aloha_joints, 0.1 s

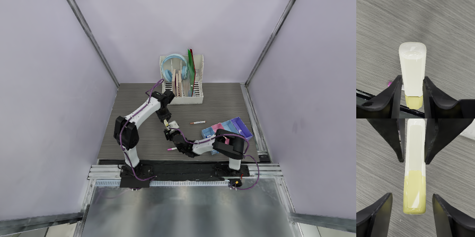R joints 72 106 45 50 41 6, 250 96 124, 86 50 -14, 50 -86 1, 47. L joints -32 106 94 -72 -12 -61, 302 122 140, 19 12 -98, 49 -87 -1, 22. Camera -167 10 966, 50 2 -86, 0 -100 -3
[-0.556, 1.850, 1.641, -1.259, -0.213, -1.065, 0.25, 1.248, 1.849, 0.791, 0.880, 0.716, 0.102, 0.53]

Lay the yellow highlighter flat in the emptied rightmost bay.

[-0.556, 1.850, 1.641, -1.259, -0.213, -1.065, 0.01, 1.248, 1.849, 0.791, 0.879, 0.715, 0.102, 0.54]
